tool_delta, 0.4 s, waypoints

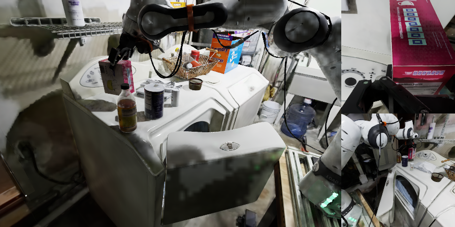R -214 240 756, -45 88 16, -37 -2 -93, 66. Camera 427, 3 52 85, 100 -7 0

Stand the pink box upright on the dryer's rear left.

R500501545504498502460
